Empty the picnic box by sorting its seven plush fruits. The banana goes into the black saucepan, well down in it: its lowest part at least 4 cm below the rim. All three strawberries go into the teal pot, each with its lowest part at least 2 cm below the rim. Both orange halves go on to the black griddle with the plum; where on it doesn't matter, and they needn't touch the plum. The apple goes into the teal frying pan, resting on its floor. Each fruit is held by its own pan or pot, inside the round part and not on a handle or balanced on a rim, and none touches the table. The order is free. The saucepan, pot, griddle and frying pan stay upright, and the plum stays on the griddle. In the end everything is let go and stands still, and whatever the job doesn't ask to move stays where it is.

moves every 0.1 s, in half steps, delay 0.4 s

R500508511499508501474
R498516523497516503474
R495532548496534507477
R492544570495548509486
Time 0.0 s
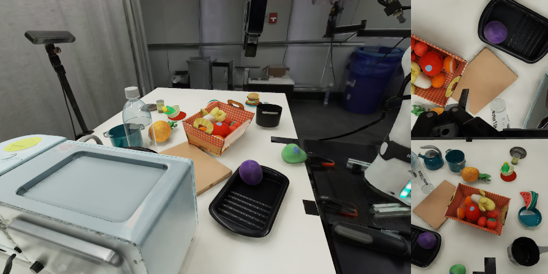C530 R524518370494600505488504401088e648442359

R491558588492562512500
R491564596490570513500
R491568599489574514500
R491568596486576514500
R489568595485576516500
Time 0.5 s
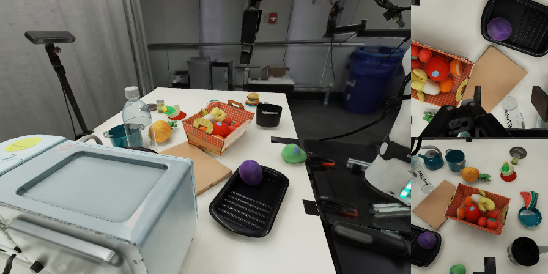C530 R523522376492600505473502404062e647442359

R489568595483576515500
R490568598482576513500
R490568598482576513500
R487568598482576513500
R487568598480576512500
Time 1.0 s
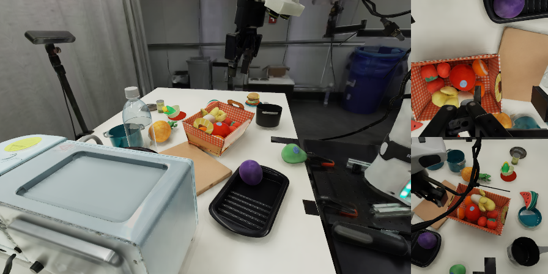C530 R522535395486599503434493425062e643442360

R487568598480574512500
R485568599478574512500
R484568601478574512500
R484568604476576510500
R480566605476576510500
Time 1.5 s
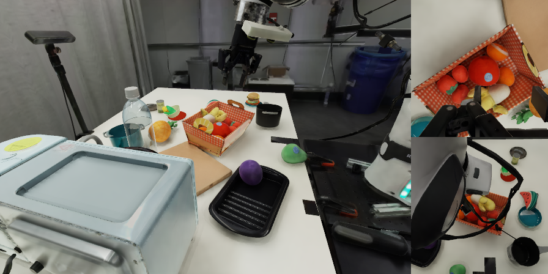C530 R521547414479598501409481464062e634441364

R478566607475574509500
R477562602475570509500
R475560598476566508500
R476546580480552506500
R477536564485542505500
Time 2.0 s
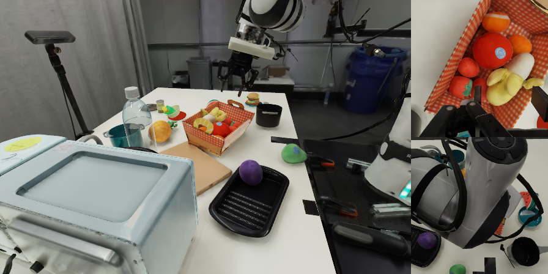C530 R520560432472596499404473511062e623443372

R480520541490526504500
R482506524494516503500
R485498513497510503500
R489494509497508503500
R492494506497506503500
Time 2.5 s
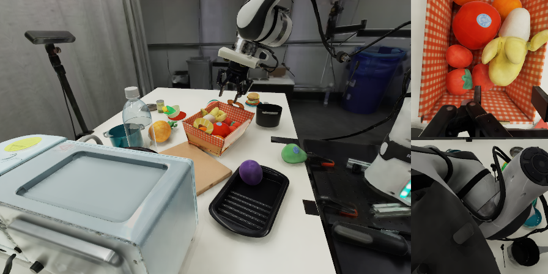C530 R519570446469595497415473545062e613446381

R492496506497506503500
R493496504
R496500504
hold
hold
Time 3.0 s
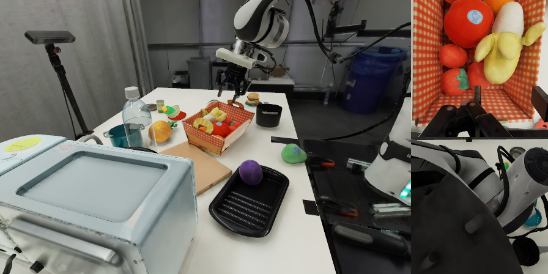C530 R518571448468595497417473549062e611447382

hold
hold
hold
hold
hold
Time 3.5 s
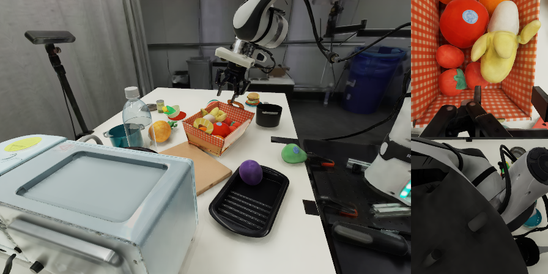C530 R517570449467594497418473551062e611447383

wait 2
R497514497501498499500
R491530495
R483554495
R477572498503498497500
R474572498
R474566498
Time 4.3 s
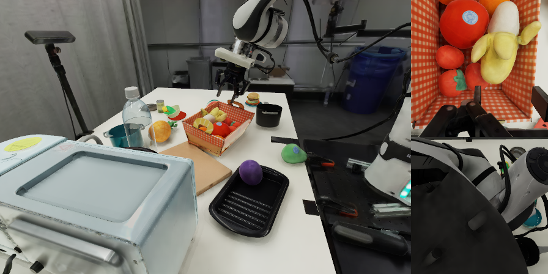C530 R517571448467594497418473551062e610447383

R474552495
R476538493504494501500
R479526493504494501500
R481520493504494501500
R486512497504496501500
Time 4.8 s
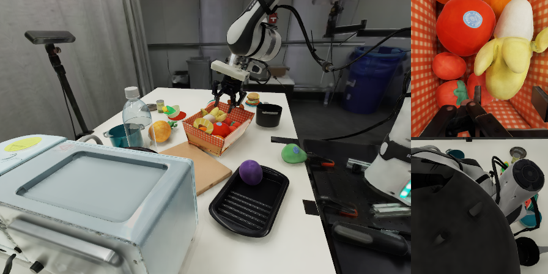C530 R514582447469595496418475552062e604451387

R490508499
R493504499
R494502500504496501500
R494502500504496501500
R496502499503494500500
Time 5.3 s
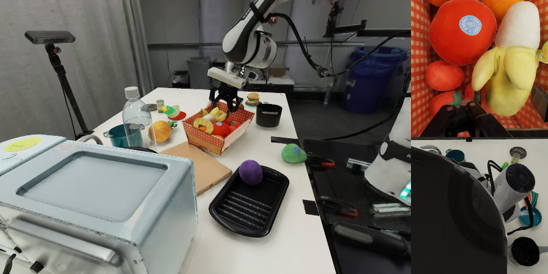C530 R511587445469595496418475552062e600453388

hold
hold
hold
R502500504
hold
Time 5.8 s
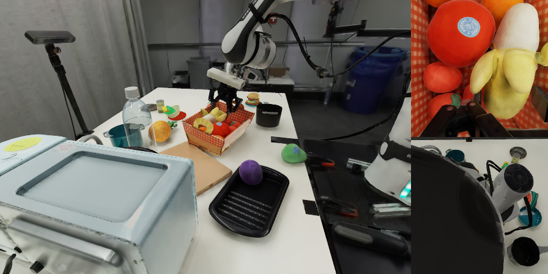C530 R510587445468595497418474551062e600453388

hold
hold
hold
hold
R501500499500500500460
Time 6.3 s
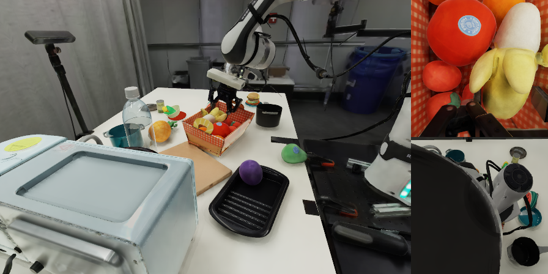C530 R510587445469595497417474549062e599454388

R501500499500500500460
R501500499500500500460
R501500499500500500460
R501500499500500500460
R500500497500500500460
R508484494500500500460
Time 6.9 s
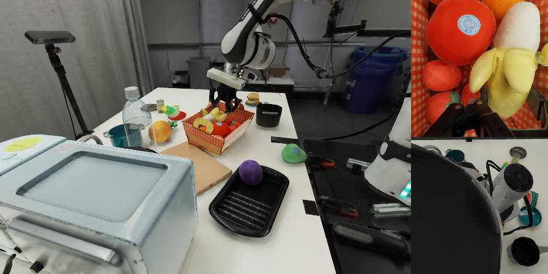C530 R510587445469595497417474549047e599454388

R515470493
R532438487
R552406480501502499490
R586372480504502493490
R615350478507502487490
R645350487514504477490
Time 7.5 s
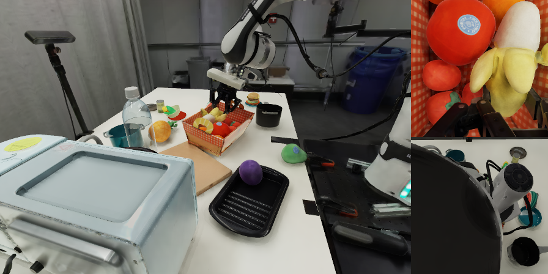C530 R510586446469595497417474549044e601453387

R663360495519506471490
R676388513525510463490
R682414530532510458490
R681446551536512454490
R677466564540512450490
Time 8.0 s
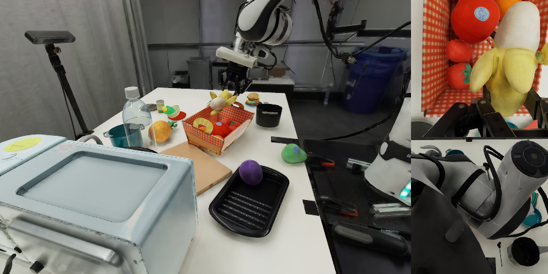C530 R522566447474597503415476546044e615445379

R666488573541512448490
R657500578543512447490
R643510582543510450490
R633516580541510451490
R602518567534508461490
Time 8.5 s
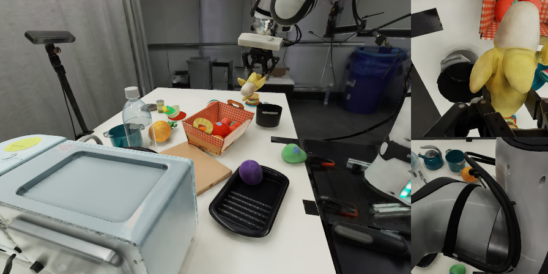C530 R552553456501597523411490545044e632441369

R576518553529508470490
R546510533519506480490
R527502521514504488490
R516494512510504493490
R513488510510504496490
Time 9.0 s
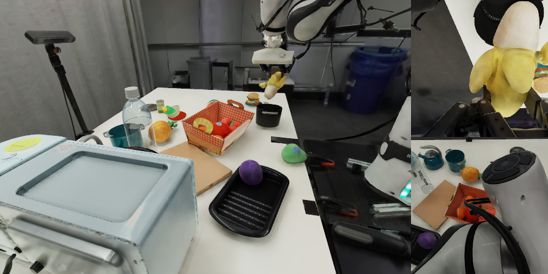C530 R575556470529585543412505548044e631441369

R513488510508504497490
R512488511508502497490
R510488510506502497490
R507490504
R504492501
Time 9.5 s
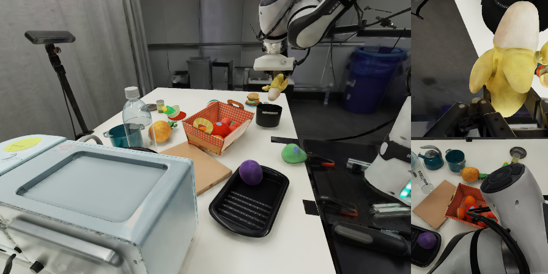C530 R578558472533582546413508549043e629442371

R500494500
R500496500
hold
hold
hold
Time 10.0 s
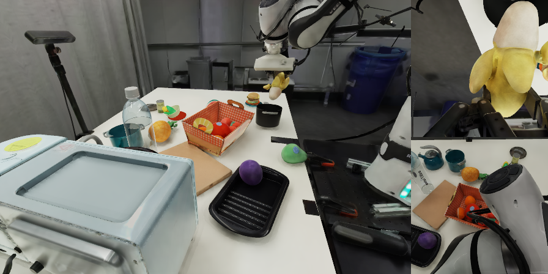C530 R580557474535580548414508550043e629442371

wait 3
R498516496
R496532493
R493552490
R487568488
R486580489
R483584492
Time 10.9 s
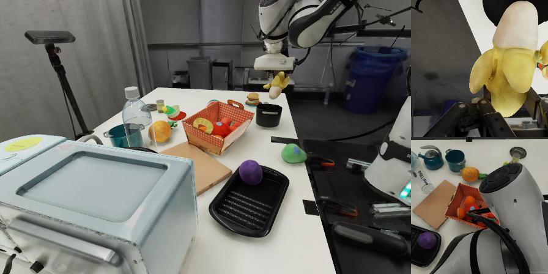C530 R580556474535580549414507550043e629442371

R483584495
R484580496
R483572498
R486564497
R486554500
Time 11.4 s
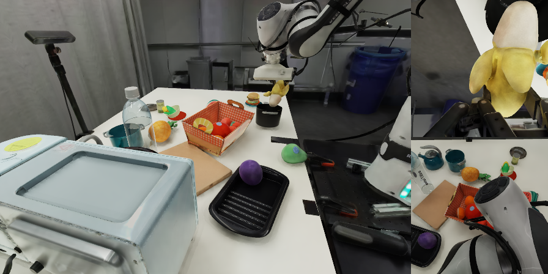C530 R580565472537579549414509551043e626442375

R486546500
R487536502
R487528505
R487522505
R487518505
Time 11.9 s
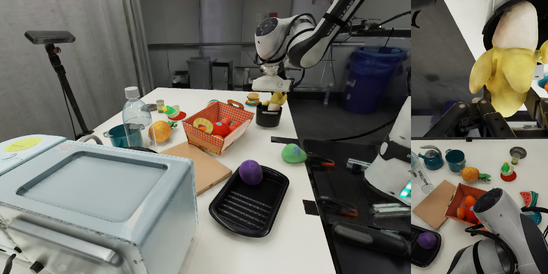C530 R579574471537579549414509551043e621444380

R487518505
R487516505
R490516504
R494512506
R496506504
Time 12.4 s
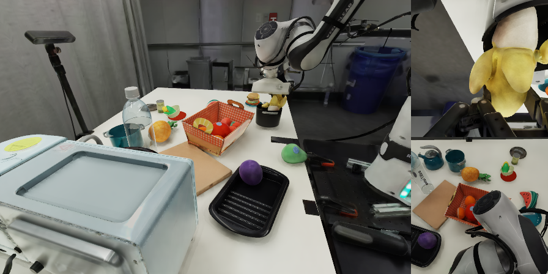C530 R579576471537579549414509551043e620444381

hold
hold
hold
hold
hold
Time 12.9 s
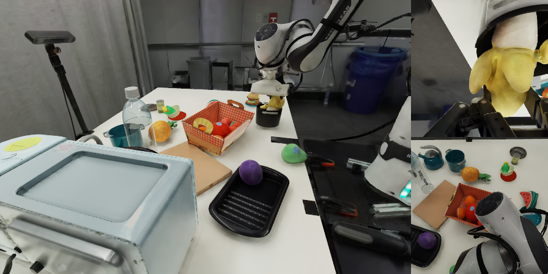C530 R578579471535580548414508550043e619445383

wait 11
R503498497501500499520
R503498497501500499520
R503498497501500499520
R503500497501500499514
R503500497501500499505
R503500497
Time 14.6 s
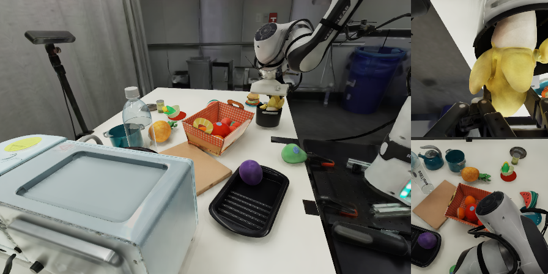C530 R577578472535580548414507550046e619445383

hold
hold
hold
hold
hold
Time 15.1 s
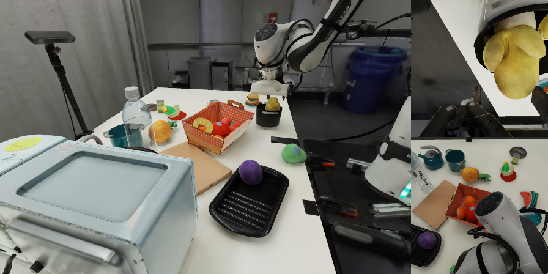C530 R577578472535580549414507550063e619445383

hold
hold
hold
R491482489500500500526
R484466479500500500526
R458438451496500502523
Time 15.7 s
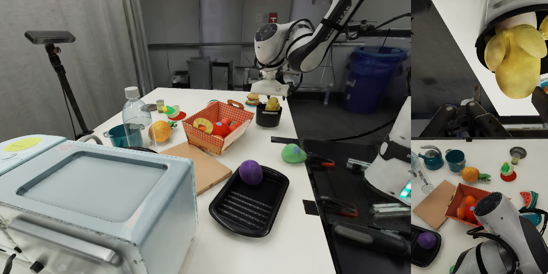C530 R578578471535580549414507550063e619445383

R436420428490502504514
R403426405480502509505
R379438395475502512500
R362466396468502516500
R352492400464502518500
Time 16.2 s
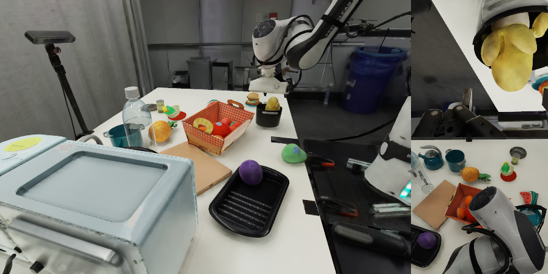C530 R574574468536579549414507551085e620444380

R347518409458504518500
R342534416455504518500
R336552423452504518500
R330562426452504518500
R336568432455506518500
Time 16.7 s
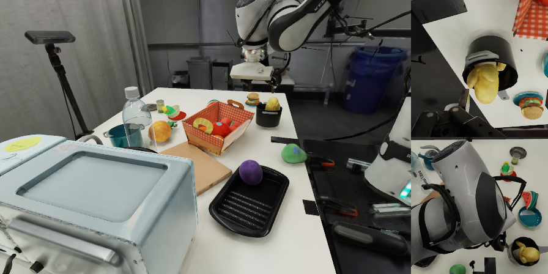C530 R552564448528588537415505552088e622443372

R339568437455506518500
R366560455462504516500
R389550471469502515500
R422536492479500510500
R446524504486500509500
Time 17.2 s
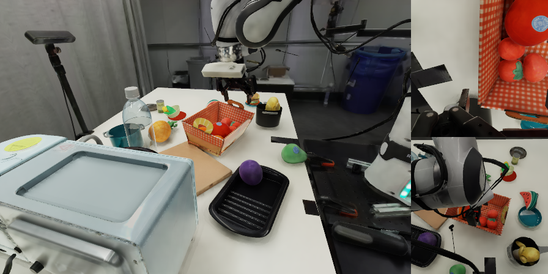C530 R527570430518597514416508554088e611446378

R462516508490500507500
R470512508492500506500
R475510509492500506500
R476512508493498504500
R480512509494500506500
